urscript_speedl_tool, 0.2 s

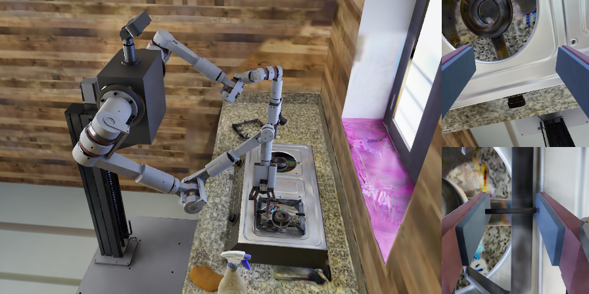R 151 1028 1066, -5 94 -33, -99 -1 11, 36. L 218 917 1386, -1 100 0, -36 -1 -93, 63. Camera 1176, 0 56 83, 100 0 0

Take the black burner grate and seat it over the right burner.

speedl(in_tool([0.000, 0.000, 0.000, 0.00, 0.00, 0.00]), a=5) # right
rq_move(49) # right
speedl(in_tool([0.000, 0.000, 0.000, 0.00, 0.00, 0.00]), a=5) # left
rq_move(48) # left
